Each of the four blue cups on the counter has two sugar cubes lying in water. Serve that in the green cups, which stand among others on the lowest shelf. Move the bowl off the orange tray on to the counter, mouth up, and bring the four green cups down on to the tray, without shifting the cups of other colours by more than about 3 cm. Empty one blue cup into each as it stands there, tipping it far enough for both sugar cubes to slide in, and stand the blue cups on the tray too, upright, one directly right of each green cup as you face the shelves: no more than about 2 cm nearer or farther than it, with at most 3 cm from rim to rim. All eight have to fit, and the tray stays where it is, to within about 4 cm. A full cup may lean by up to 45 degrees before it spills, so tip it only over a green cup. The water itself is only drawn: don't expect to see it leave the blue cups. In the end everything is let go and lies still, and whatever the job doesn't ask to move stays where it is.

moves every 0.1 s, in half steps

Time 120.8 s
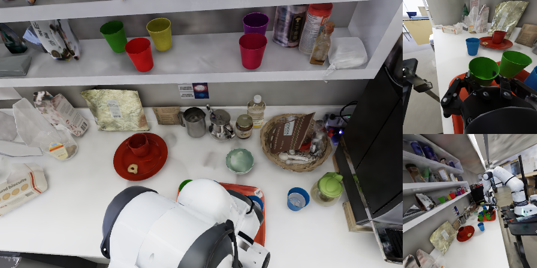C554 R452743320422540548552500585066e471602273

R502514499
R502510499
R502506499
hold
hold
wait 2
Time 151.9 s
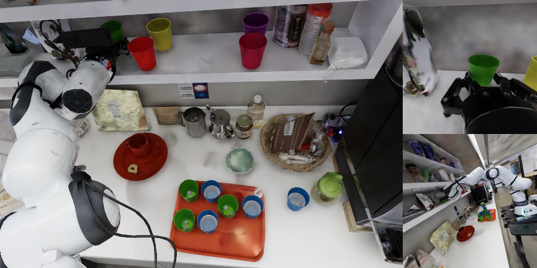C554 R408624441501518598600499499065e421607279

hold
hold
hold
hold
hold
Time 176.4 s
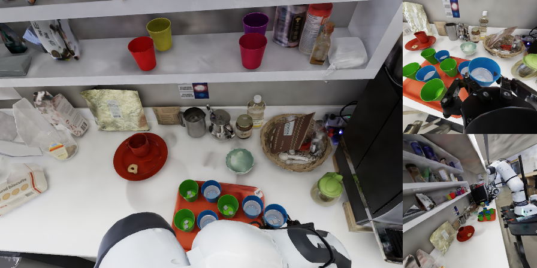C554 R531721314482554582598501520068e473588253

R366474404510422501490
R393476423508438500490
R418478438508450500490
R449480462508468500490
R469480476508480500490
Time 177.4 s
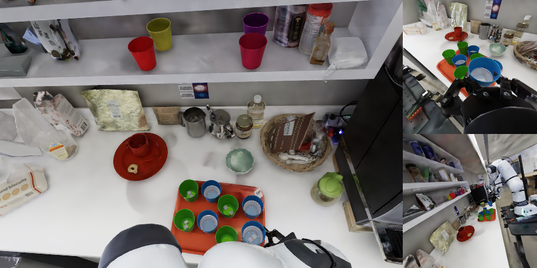C554 R513719302454552572585501553068e474587248

R498488493
R499492496
hold
hold
R498504501
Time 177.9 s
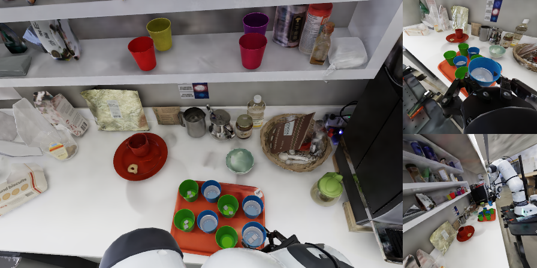C554 R513717301454550573584500554068e474586246

R499504502
R499504502
R499504502
R499504502
R499504502
R499504502
hold
R488504519505494491490
R475504536511488483490
R457504562521480471490
R445504580526478462490
R446504578533472451490
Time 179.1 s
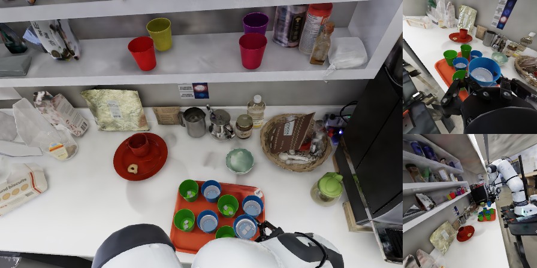C554 R506717309451548573576483563068e473586248

R450502571540468443490
R466500544548462431490
R481500522554458424490
R490506507557458419490
R494508505562458418490
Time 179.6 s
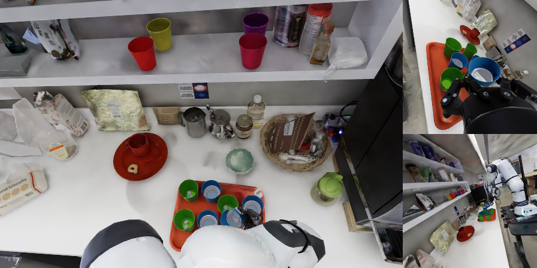C554 R499718316450546573538436567068e471586250

R492516506562456416490
R490522505564456417490
R491522504564456417490
R491522502564456419490
R490520499564458419490
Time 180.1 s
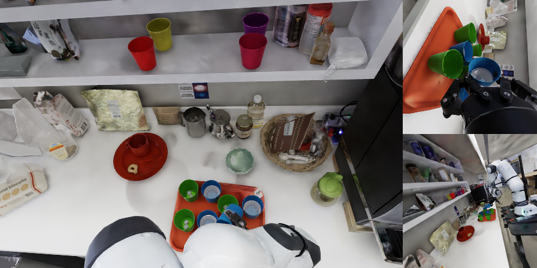C554 R495720315450543575478410536068e471587251

R490514499564458417490
R487508494564460417490
R486500490565460415490
R489496488560464422490
R491494487557468427490
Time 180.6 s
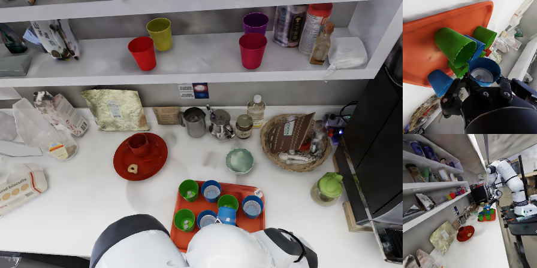C554 R491721313449539576430429489068e472588252

R495492490549476441490
R498492493539482453490
R501492496526490470490
R504494499515496484490
R506494502509500490490
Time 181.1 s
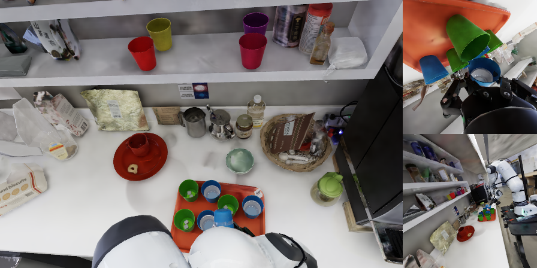C554 R490721311448537577419450470068e473588252

R508494502507502496490
R508494502505504497490
R508494502505504497490
R506496502
R503496503
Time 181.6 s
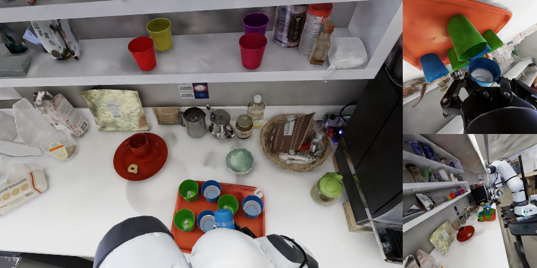C554 R490721311449536578418452469068e473588252

R501496504
R501496504
hold
hold
hold
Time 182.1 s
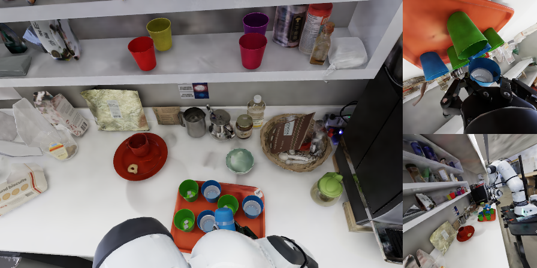C554 R490720312450536579417453469068e473588251

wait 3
R503504503490506514490
R507506506479512527490
R513508512460524551490
R520512518446534570490
R529514523433542587490
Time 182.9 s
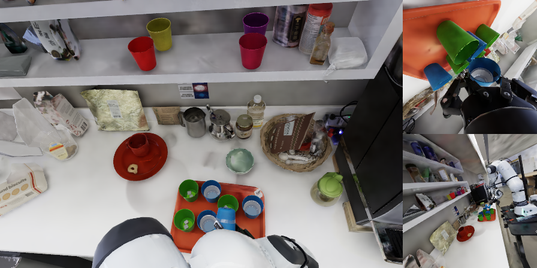C554 R492720313451536579430429489068e473588251

R534516527426548595490
R535516523420552602490
R532514518420554604490
R528504512417556605490
R525494507417556605490
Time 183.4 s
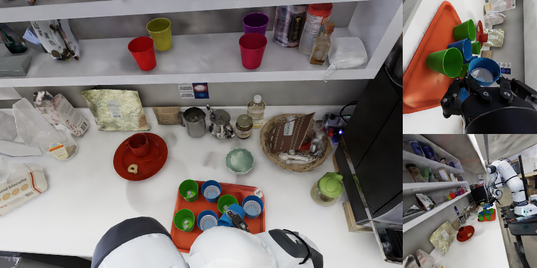C554 R497720316453540579492409542068e473588251

R530490496417556605490
R534486485415558606490
R552492463412558608490
R566498444410558609490
R572518438414552602490
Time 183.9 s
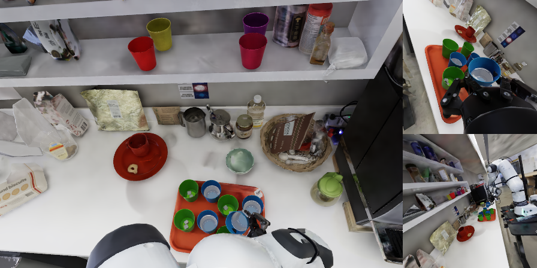C554 R503717313453545576553447565068e472586248

R572534438417548597490
R551570453440532570490
R530606467460516544490
R510632480474502526490
R502644492483498516490
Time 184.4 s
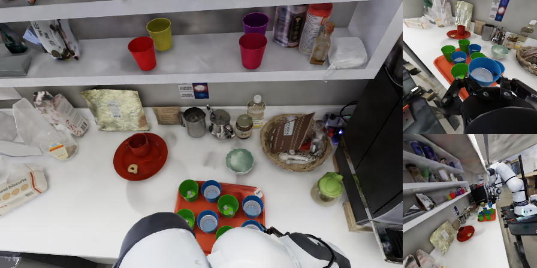C554 R512727305451550572581494559068e479593255

R502630501488496511490
R503612503493494508490
R506586502496494505490
R508564500497496503490
R508542500
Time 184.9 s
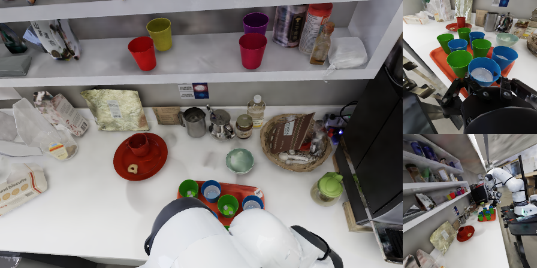C554 R512742305450551570581499559068e486604265

R506528500
R504518501
R504516501
R502514501
R500516500
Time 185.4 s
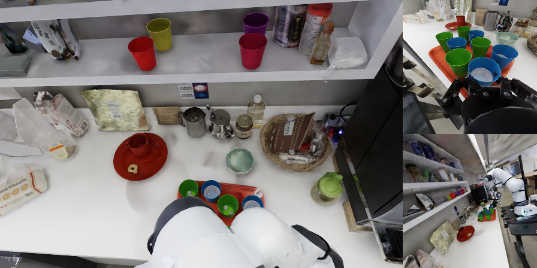C554 R513743305449551570580499559068e487605266

R501516498
R501514498
R501508498
hold
hold
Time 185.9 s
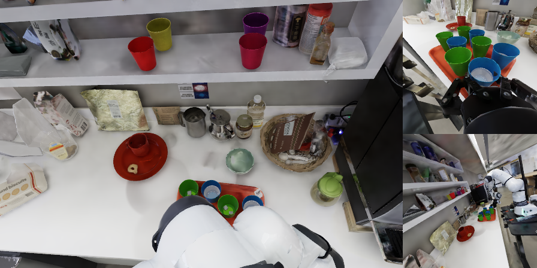C554 R513745305448550569580500560068e488607267

hold
hold
R501502498498500499514
R501502498498500499514
R501502498498500499514
R501502498498500499508
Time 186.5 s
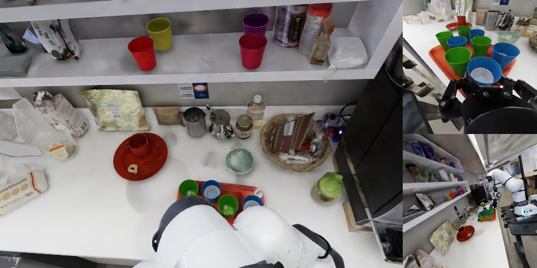C554 R513745305448550569580500560082e488607267

hold
hold
hold
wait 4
R509484484
R522470469
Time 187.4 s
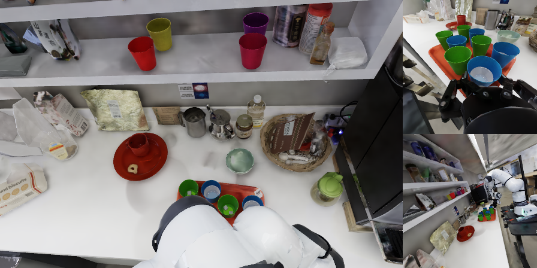C554 R513745305448551569580500560081e488607267

R536436448496498499500
R548404435495496494500
R513368477485486479500
R474344526473478465500
R424336576462470451500
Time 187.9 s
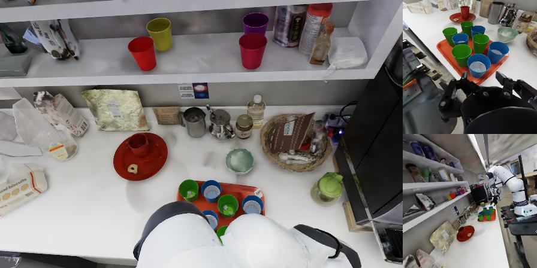C554 R521732297450566556574499567081e480596258

R384334610458466446500
R363336618460464444505
R367348605464466446505
R404388564480478463500
R421406548481482465500
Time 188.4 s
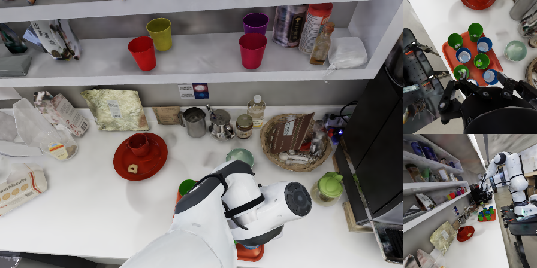C554 R502706319469592523556498583086e458578231

R435420537477480466500
R444434534476482470500
R448444535478484475500
R466466517483490487500
R484486497487494494500
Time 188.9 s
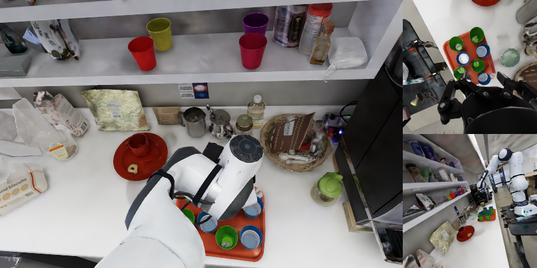C554 R494695328485598512548497588086e456576225

R494496484490498499500
R497502480491498502500
R495502480493498504500
R495502480493498504500
R498500485493498502500
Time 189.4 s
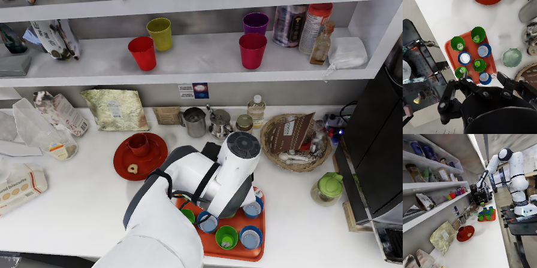C554 R493695327485599509547499588086e455576225

R501500490
R502498494
hold
hold
hold
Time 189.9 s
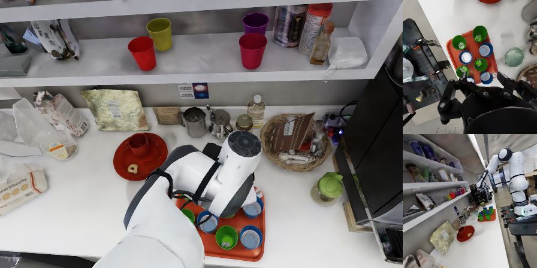C554 R493695326485599507547501588086e455576225

hold
hold
hold
hold
hold
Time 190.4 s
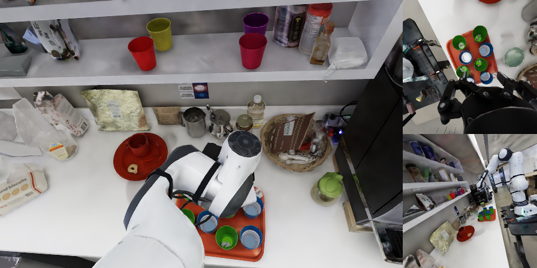C554 R493695326485599507547501588086e455576225

hold
hold
hold
hold
hold
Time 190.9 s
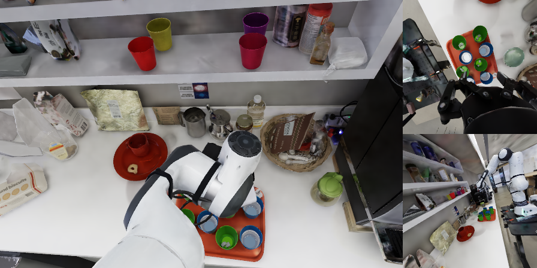C554 R493695326485599507547501588086e455576225

done
